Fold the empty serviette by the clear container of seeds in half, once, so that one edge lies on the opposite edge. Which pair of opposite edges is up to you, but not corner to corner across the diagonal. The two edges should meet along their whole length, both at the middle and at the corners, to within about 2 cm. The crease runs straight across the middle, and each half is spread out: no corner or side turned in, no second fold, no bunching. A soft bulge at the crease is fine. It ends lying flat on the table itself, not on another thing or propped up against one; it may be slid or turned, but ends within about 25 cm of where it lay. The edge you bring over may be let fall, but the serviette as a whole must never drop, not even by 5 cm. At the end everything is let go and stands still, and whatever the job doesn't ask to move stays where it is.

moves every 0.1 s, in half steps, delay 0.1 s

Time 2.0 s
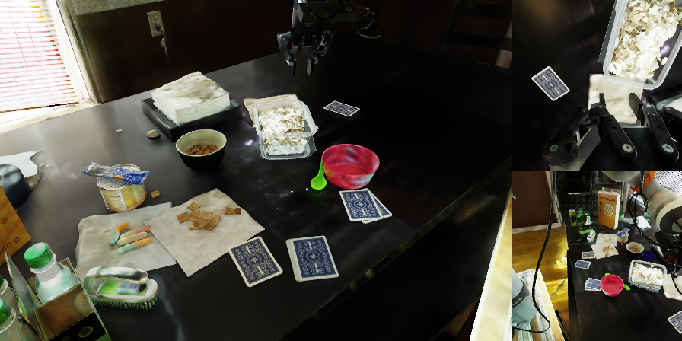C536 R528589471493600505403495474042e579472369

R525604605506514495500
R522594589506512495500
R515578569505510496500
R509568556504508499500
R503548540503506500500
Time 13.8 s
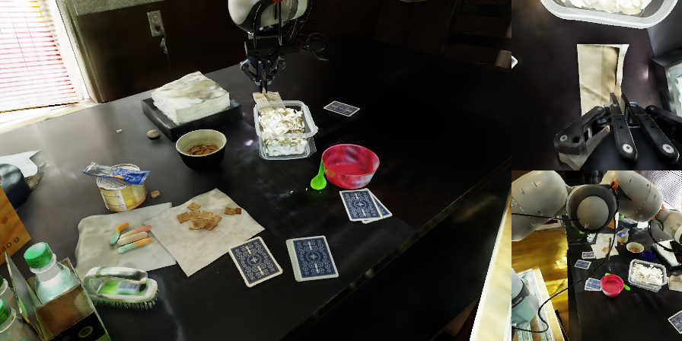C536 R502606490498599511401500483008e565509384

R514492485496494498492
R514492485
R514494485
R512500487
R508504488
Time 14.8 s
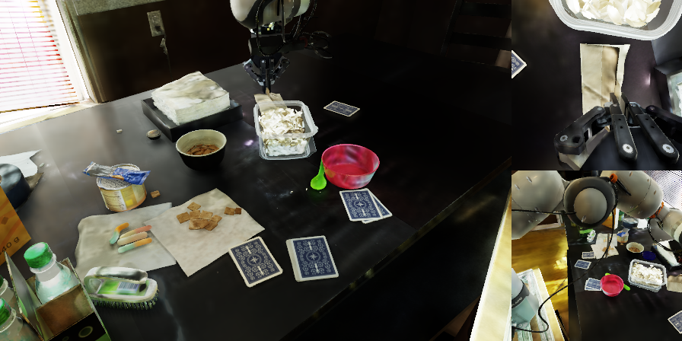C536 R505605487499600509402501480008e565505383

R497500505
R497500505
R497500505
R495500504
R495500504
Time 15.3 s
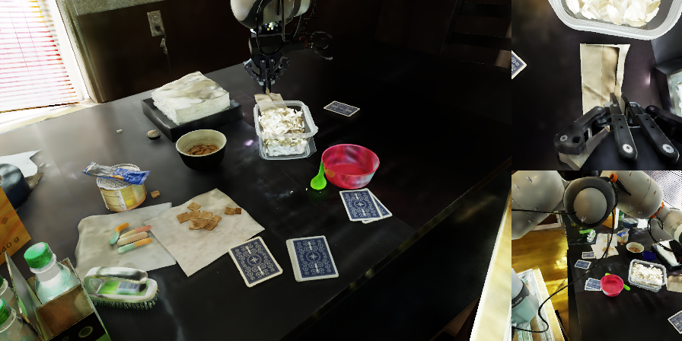C536 R504604488499600509402500481008e565505383

R495500504
R497500505
R497500505
R497500505
R498502504
R498502504
R498504504
R498504504
R495506504
R491510502
R482518500
R473524497
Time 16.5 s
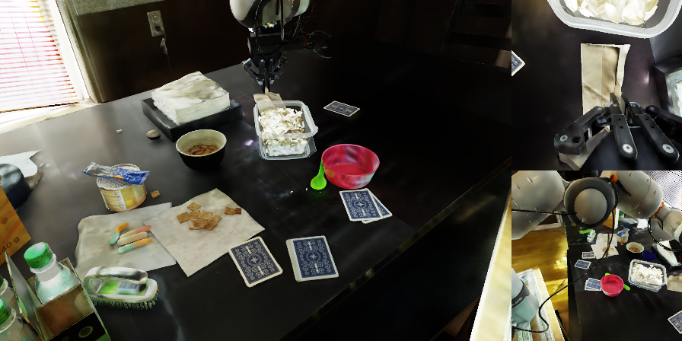C536 R504605488498600509402500480008e564507383

R464532495
R459538493
R462542493
R466542495
R476538497500506500492
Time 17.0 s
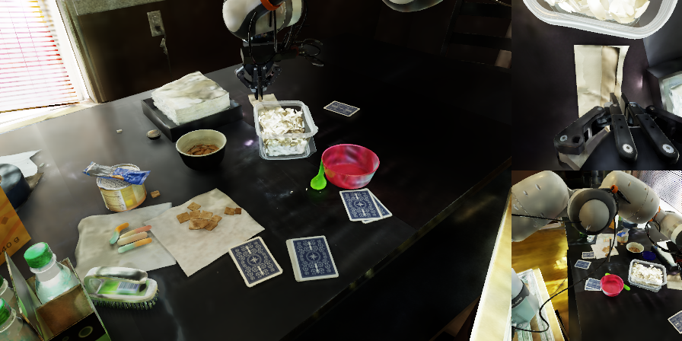C536 R498611487498599510402500478008e563513383

R482532497500508500492
R487522498498508501492
R490514498498508501492
R493506498498506501492
R496504498497506500492
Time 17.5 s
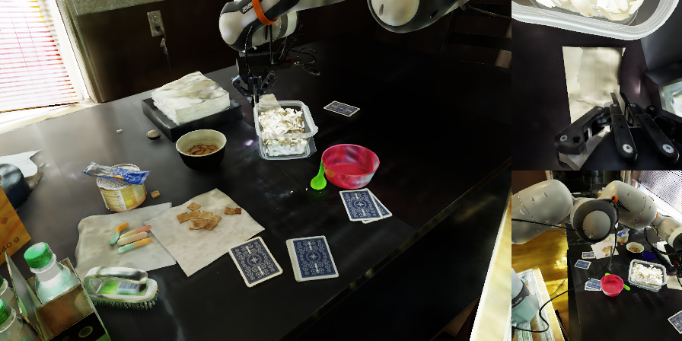C536 R495615487498599510402500478008e562518384

R497502500497506500492
R499502498497506500492
R502502496497506500492
R503502495496508498492
R505500496496506498492
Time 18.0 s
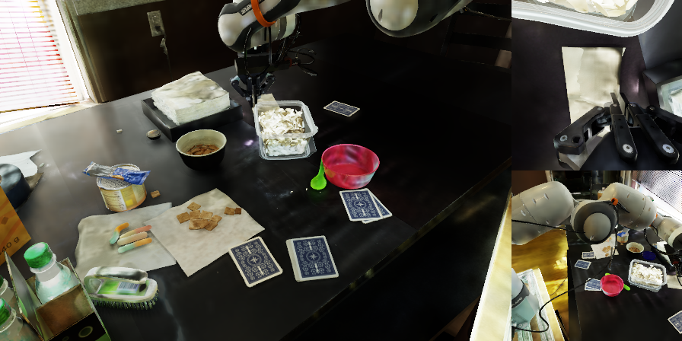C536 R495615487498599511402500479008e562519384

R505500496
hold
R502500499500500500514
R502498499500500500513
R502490499502500499521
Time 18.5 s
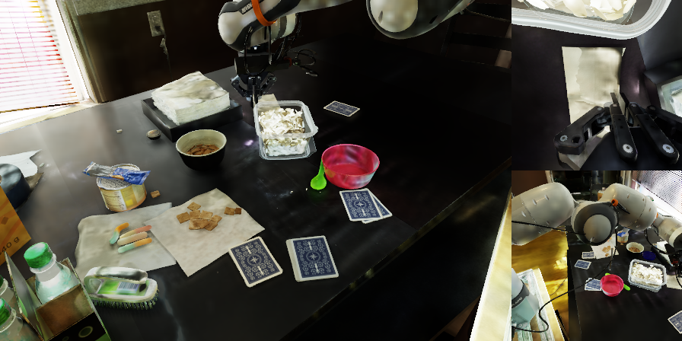C536 R495616487498600509402500481017e562520384

R503480500502500499513
R508454501502500499516
R514430501502500499510
R524402500500500497523
R537384497499498496515
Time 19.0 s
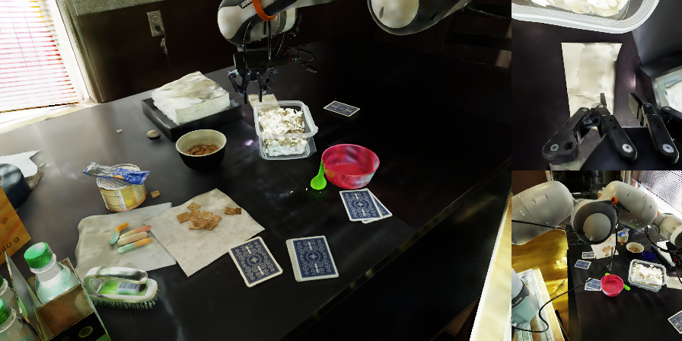C536 R494609488497599511402499482042e563516384

R546384492499498496533
R550390488496498495524
R548414485496496495529
R544434483498494494520
R535462483498494494511
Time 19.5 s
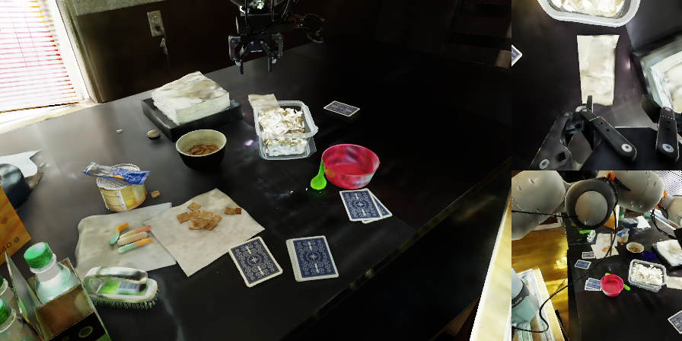C536 R498590490496599510401498484084e565506383

R530484482498494494500
R524496482499494496500
R521498484499494496500
R519496486500494494500
R516494488502494496500
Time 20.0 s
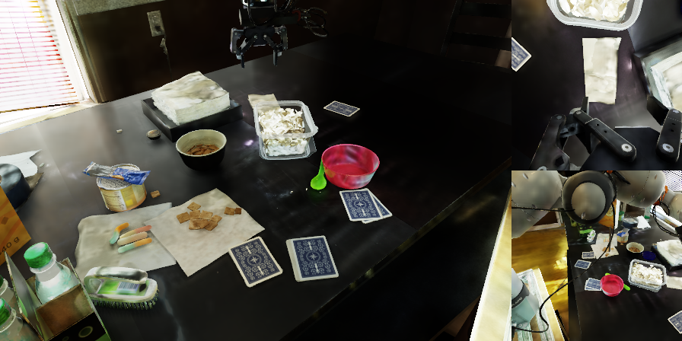C536 R500589489497600509401499483087e566502382

R515496490500496497500
R514504488
R513516491
R512524492
R507522496
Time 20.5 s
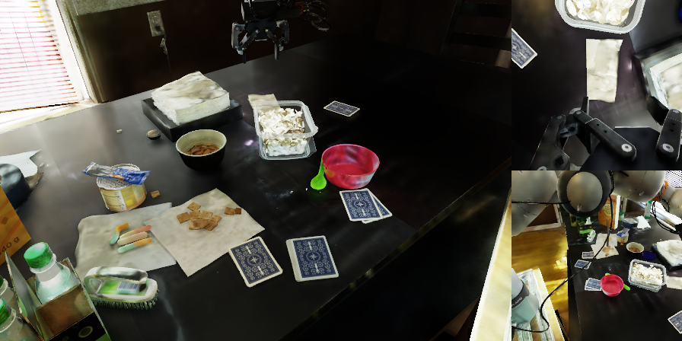C536 R502586488498600510402500481087e566499381

R503514500
R498504501
R495498504
R495496504
R495496504
R495496504
R495498504
R497498503
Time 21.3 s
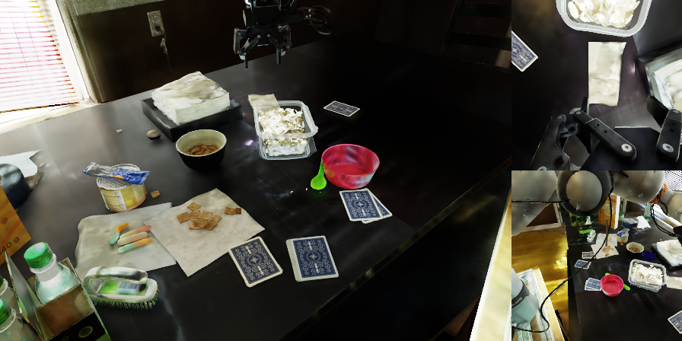C536 R502588487498600509402500481087e566498381

R497500503
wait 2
R498504501
R500504500
R500504500
R500504500
R500504500
hold
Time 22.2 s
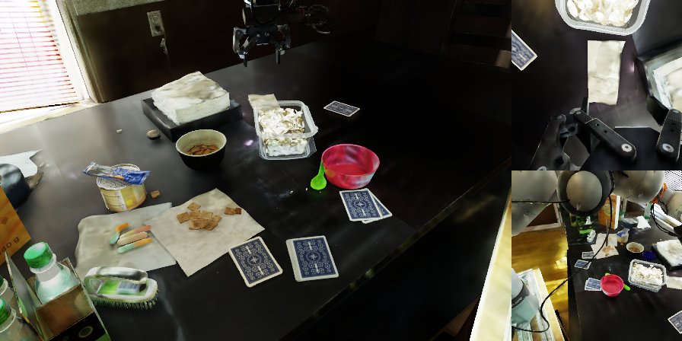C536 R502588488498599510402500481087e566499381

hold
hold
hold
hold
hold
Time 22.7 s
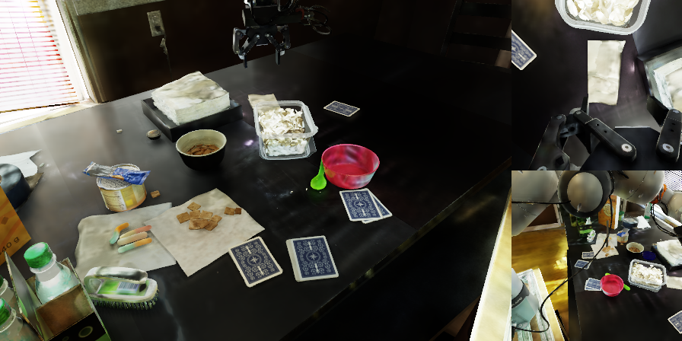C536 R502588488498600510402500481087e566499381

hold
hold
hold
hold
hold
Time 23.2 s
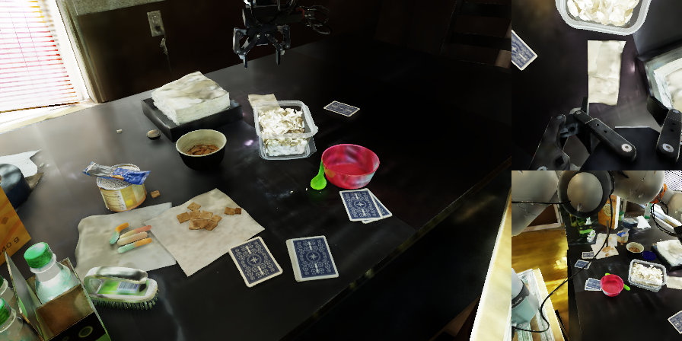C536 R502588488498600510402500481087e566499381

done
